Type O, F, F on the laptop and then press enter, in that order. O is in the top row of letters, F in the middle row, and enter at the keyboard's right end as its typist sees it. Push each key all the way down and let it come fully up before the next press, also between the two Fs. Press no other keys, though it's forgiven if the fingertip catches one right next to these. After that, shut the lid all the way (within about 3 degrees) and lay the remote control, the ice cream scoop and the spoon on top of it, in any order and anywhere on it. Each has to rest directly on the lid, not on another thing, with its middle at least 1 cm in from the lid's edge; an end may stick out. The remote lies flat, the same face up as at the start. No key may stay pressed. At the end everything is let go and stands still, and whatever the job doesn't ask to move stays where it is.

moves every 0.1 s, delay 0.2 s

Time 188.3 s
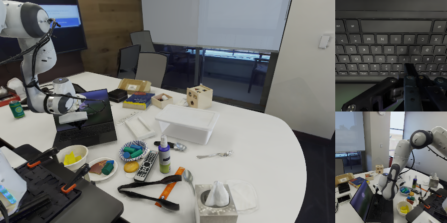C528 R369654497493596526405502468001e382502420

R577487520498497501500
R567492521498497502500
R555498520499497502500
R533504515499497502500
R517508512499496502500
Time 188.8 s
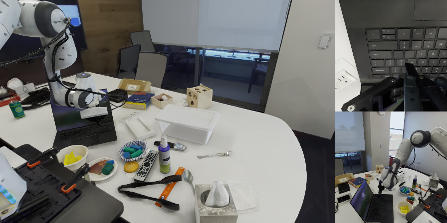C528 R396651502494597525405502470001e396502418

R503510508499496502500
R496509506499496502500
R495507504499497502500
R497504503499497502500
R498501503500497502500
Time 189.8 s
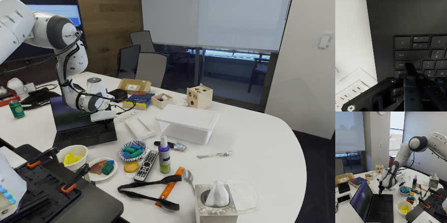C528 R403659506493597525405501470001e402511420

R498504500499497501500
R498504499499497501500
R498504499499497501500
R498504499499497501500
R498504499499497501500
R498504499499497501500
R498504499499497501500
R498504499499497502500
R498504499499497502500
R498504498499497502500
R498504498499497501500
R498504498499497501500
R498504498
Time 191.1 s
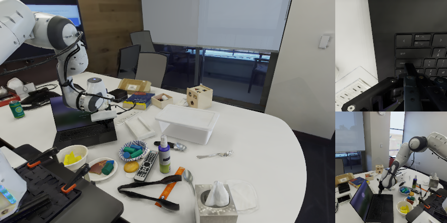C528 R403659506493596525405501469001e402511420

R498504498
R498504498
R498497498
R498489498
R498479498
R497470497
R496450499
R495431500
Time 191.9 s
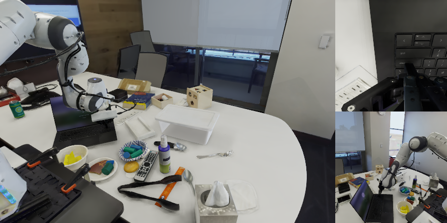C528 R403659506492596525405501468001e403510419

R484414504
R474404506
R460403511
R449406514497501500500
R443411516497502500500
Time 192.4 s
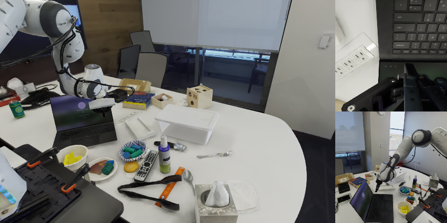C528 R399640514491596526406501466001e400499416

R443415518497502500500
R449422522498503499500
R456428525498503499500
R463443533499503499500
R468457541499503499500
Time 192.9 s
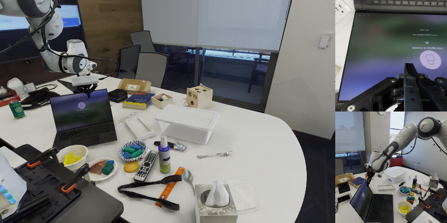C528 R377612524490596525407499464001e389487412

R475474548499503498500
R479488554499502498500
R484504550
R488513546
R493524532
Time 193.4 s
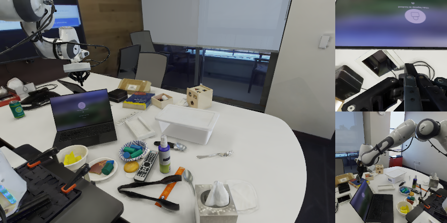C528 R365600539490597524406499465001e382491415

R497531520
R501530506
R503526497
R507510485502502499500
R510496474502502499500
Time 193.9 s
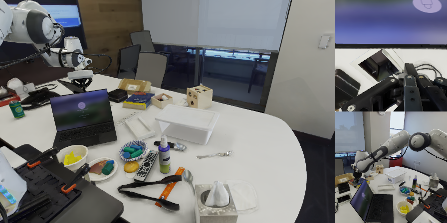C528 R364617545490597522406498465001e381506421

R515482456
R520472440500502498500
R523467424497501498500
R526469411495501498500
R528475404494500498500
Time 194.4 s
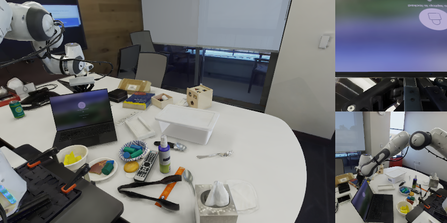C528 R367619540491596526406500466001e382502420

R529480401494500498500
R529489400494500498500
R528496402495500498500
R527506405495500498500
R524512409495499498500
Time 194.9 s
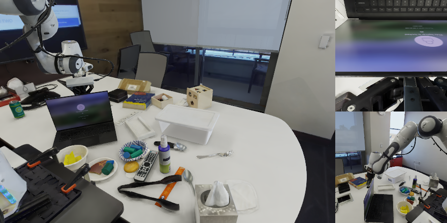C528 R376616517492597521406500467001e387485410

R522519416496499498500
R521525421496499498500
R519532427496500498500
R519537433496500498500
R516540444497500498500
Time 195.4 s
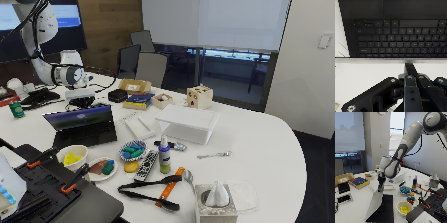C528 R384626492494598517406500467001e390479405

R514541454
R512538465
R510535473
R509531479
R508528483
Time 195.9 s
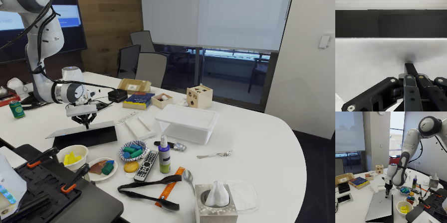C528 R388643476495599513406499467001e393485409

R508523487
R507519491
R507513495
R506509498
R506504500
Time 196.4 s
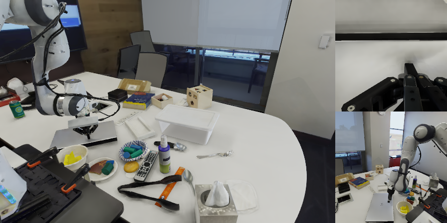C528 R389655470494599512405499467001e394493414

R505501501
R505499501
R505500501
R505501501
R505502501
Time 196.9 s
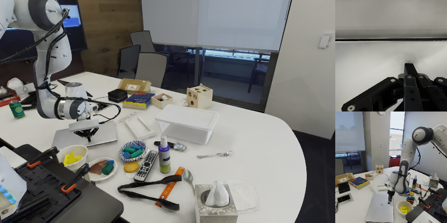C528 R390658470494599512405499467001e395496416

R505502501
R505502501
R505502501
R505502501
R505502501
R505502501
R505502501
R505502501
R505502501
R505502501
R505502501
R505502501
R505502501
R505492501501499499540
R505481501501499499540
R508463498501500499540
R511445494501501499540
R522437484500504499540
R530435471499506499540
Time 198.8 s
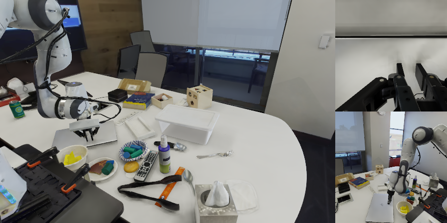C528 R391656472495599514406500467033e396494414

R544447454499509500532
R555460442500512500523
R564472432500514501513
R569478430502515501500
R570480431503516500500
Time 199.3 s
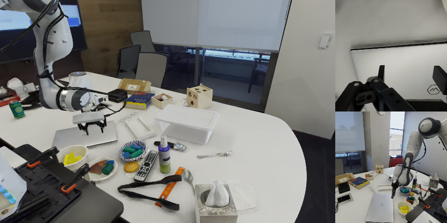C528 R408644461497599514402500479075e404483404

R570481433504516500500
R568481435504516500500
R567480436504516500500
R567480438503516499500
R566481439503516499500
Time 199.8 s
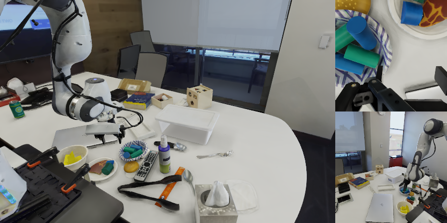C528 R435643439499599516400499499075e421481392

R561481444503515499500
R556482448503514499500
R548483457503512499500
R541484464502510499500
R529486474501507499500
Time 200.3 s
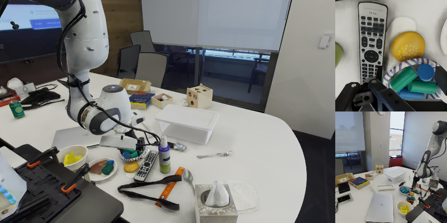C528 R461642417503598518402499519075e436481374

R521488480501505500500
R510489489
R503490494
R498491496
R496492497
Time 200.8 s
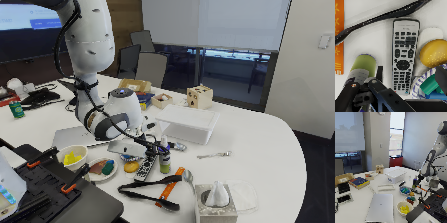C528 R473641409506598521404500528075e440481363

R496492497
R497492495
R498492495
R499493495
R498494496
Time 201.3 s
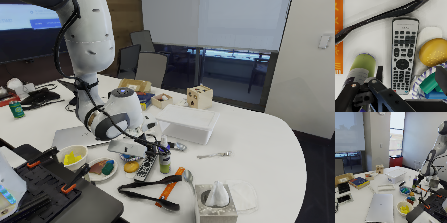C528 R472640409505598521404499528075e440480362

R497495498
R498497499
hold
hold
hold
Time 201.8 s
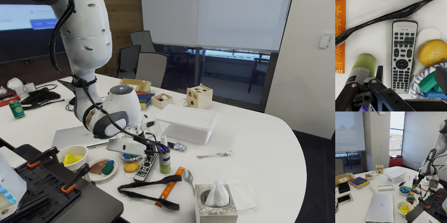C528 R472638408505598520404499528075e439478361

R501502500
R501502500
R501502500
R500502501
R500502501
R500502501
R500502501
R499514500500500500494
R497527499500501500494
R498541499
R501552501
R504553503
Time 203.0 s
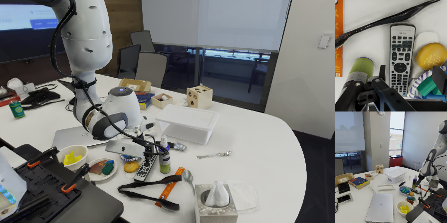C528 R470641407504598519404498528068e440480362

R507552504
R509543504501501497500
R510535504501500497500
R510525504500500496500
R510518503500500496500
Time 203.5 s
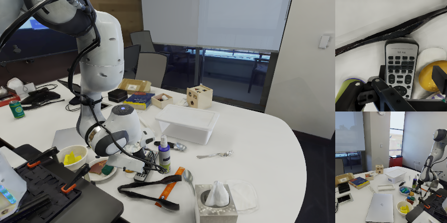C528 R469657407503598519404497528068e447493368

R509511502500500496500
R508506502500500497500
R508504501500501497500
R508503500500501497500
R507503500500501497500
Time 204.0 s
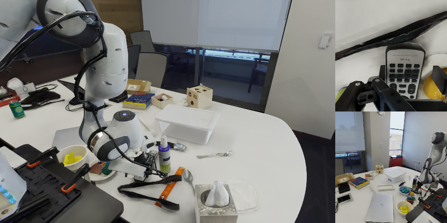C528 R469661407503598519404497528068e449499370

R506503500500500497500
R505503501
R503503501
R502502501
hold
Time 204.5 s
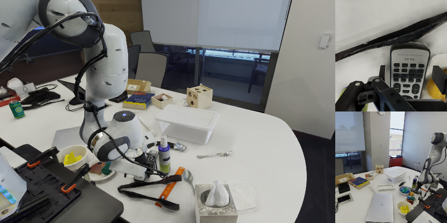C528 R471662407505598519404499528068e449499371

hold
hold
hold
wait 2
R499499500501500500460
R499499500500500500460
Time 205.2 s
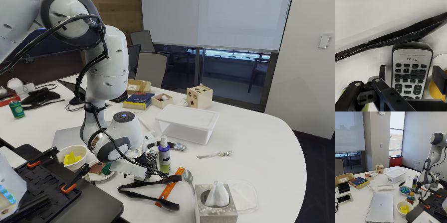C528 R471662407506598519404500528068e449500372

R499499500500500500460
R499499499500500500460
R499500499500500500460
R499500499500500500460
R499500499500500500460
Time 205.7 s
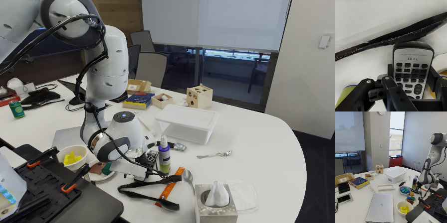C528 R471662408506598520404500528049e449500372

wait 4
R500499499500504500490
R501498499500508500490
R502496500500511500490
R502494502500512501490
R501484503500509501490
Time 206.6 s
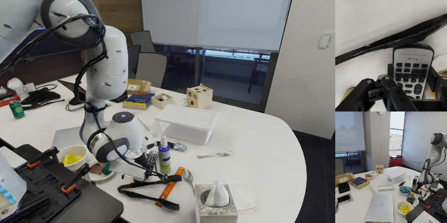C528 R471662407507598519405500531049e449500372

R500474504500507501490
R500453504500505500490
R499435504500504501490
R497424503500503501490
R494419501499502502490
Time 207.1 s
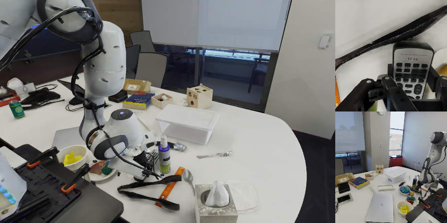C528 R473658407509598519408501538049e447495372

R486426502499500503490
R479434504499498503490
R465451513498495503490
R455465520498493502490
R440478532498489502490
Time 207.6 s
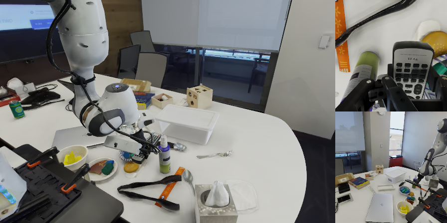C528 R471635410509597521407501537049e436477365

R429486542498486502490
R424489550498484501490
R424490553499484500490
R427490552499485499490
R429491551500485499490
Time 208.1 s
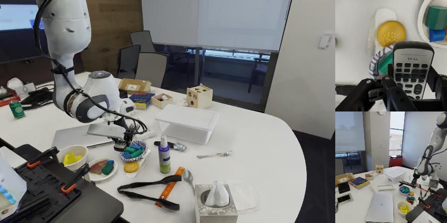C528 R448630424503598521402499519049e424470372

R431491550500485499490
R431492551500485499490
R433492552500485499490
R434493554500485499490
R437495553499486499490
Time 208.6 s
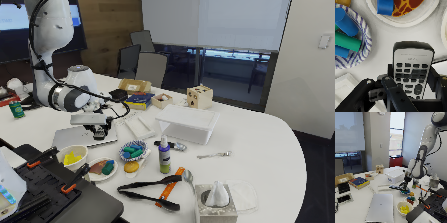C528 R415629445497598521400499492049e409469387

R441498550498487499490
R447502546498489499490
R452505542498490500490
R462516535498493500490
R471526530498495500490
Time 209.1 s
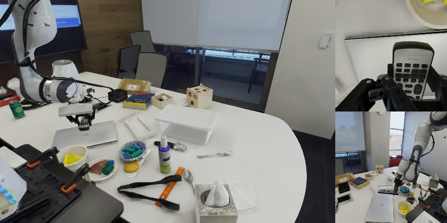C528 R393627461495597522404500473049e397471395

R483542522498497500490
R490554517
R496558514
R499558512
R499550512
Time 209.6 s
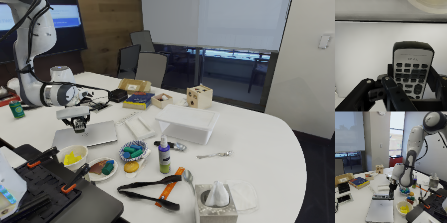C528 R383640467493598519406500466049e392481406

R499542513
R499530513
R499521513
R499512512
R499505511
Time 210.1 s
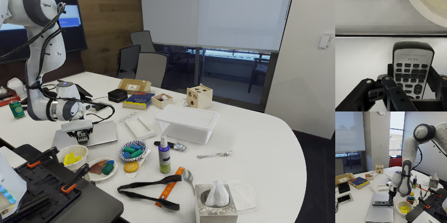C528 R383654467493598519406499466049e392493415

R499501510
R499500509
R499500508
R499500508
R499500507
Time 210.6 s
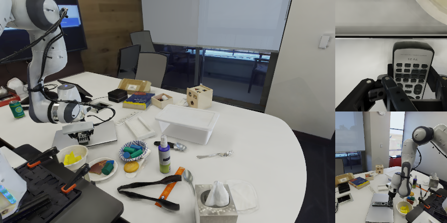C528 R383657468493598519406500466049e392496416

R499501504
R499501502
hold
hold
hold
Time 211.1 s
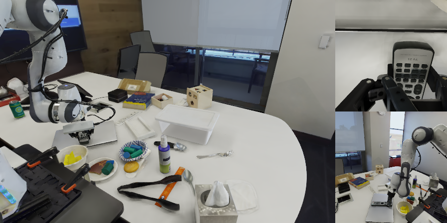C528 R383657470493598520406500466049e392496417

hold
hold
R500499499499500500526
R500499499499500500526
R500498499499500500526
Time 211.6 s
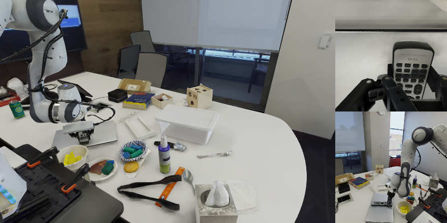C528 R383657470493598520406500467049e392497417

R500498498499500500518
R500488498499500500508
R500478498
R501455497
R501435494
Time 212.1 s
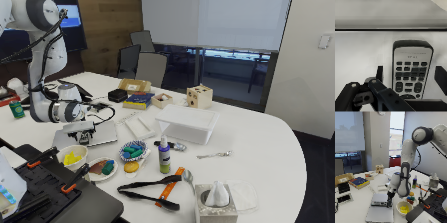C528 R383656471493598520406500467075e392495416

R505415488
R510402481
R523398471497500500500
R534400463496500499500
R549414453495499498500
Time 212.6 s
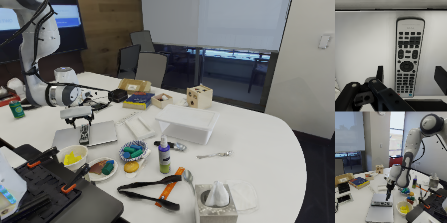C528 R384635473493598520405500468074e393479404

R559428447494498497500
R570450441493499497500
R574467439493499497500
R576482439493499497500
R575491441493499498500
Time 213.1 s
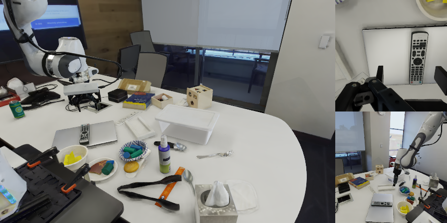C528 R405607461495599514404499472074e397459377

R575496443493499498500
R577498445494499498500
R578499446494499498500
R579499448493499498500
R580498450493499498500
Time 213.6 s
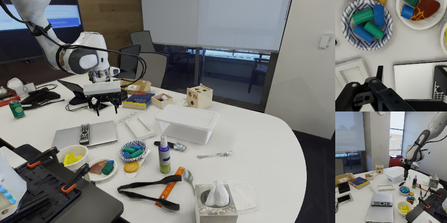C528 R436604441498600505403500475074e398456367

R581499452493499499500
R581501454493498499500
R582504455493498500500
R583506456493498500500
R583507456493499500500
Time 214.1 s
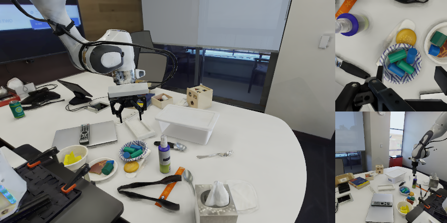C528 R466602421502600496402501478074e405457363

R584508456493499500500
R584509457493499501500
R583518458493498501500
R581526460494498501500
R571543466495498501500
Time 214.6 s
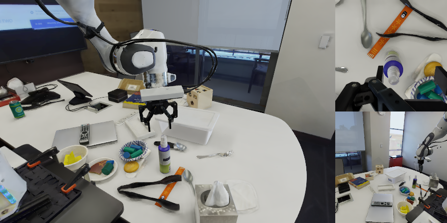C528 R497602402504599487402501482074e418462363

R563556471495498501500
R548569480496497501500
R538576488497497501500
R527573496499497500500
R520567500501497499500
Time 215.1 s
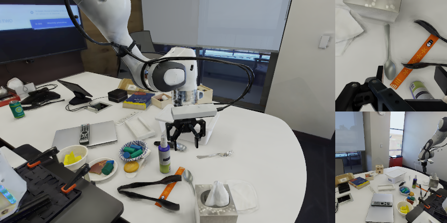C528 R519616388503598479401499484074e434475365

R515553502501497499500
R512540503501498499500
R510524504
R509513504502499498500
R508506504502499498500
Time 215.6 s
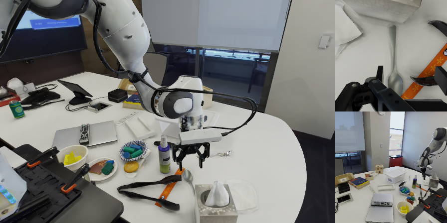C528 R523637387501597478402497482074e445489369

R506504503502499498500
R505504502502499498500
R504505502
R503505501
R501504500
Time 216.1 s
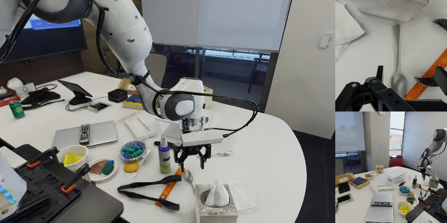C528 R524637388502598478402498482074e446491369

R501503500
hold
hold
hold
hold
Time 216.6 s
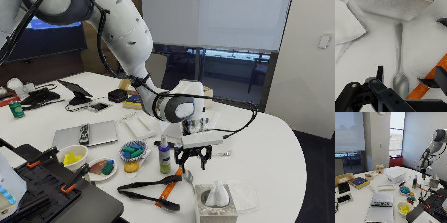C528 R525639388504598479402500481074e446492369

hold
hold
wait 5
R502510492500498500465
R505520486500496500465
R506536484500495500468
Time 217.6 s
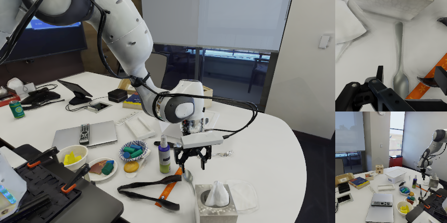C528 R525639388504598480402500481073e447493369

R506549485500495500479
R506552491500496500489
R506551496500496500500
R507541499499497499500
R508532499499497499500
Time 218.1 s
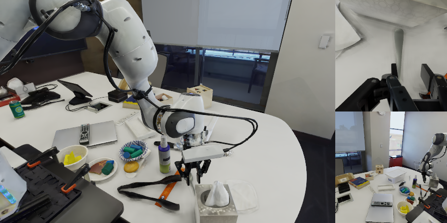C528 R525653383503598480402499479039e451501368

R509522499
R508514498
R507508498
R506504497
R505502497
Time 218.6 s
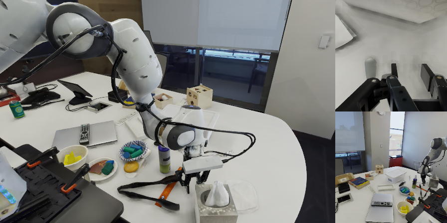C528 R525662384503598481402499478039e454509368

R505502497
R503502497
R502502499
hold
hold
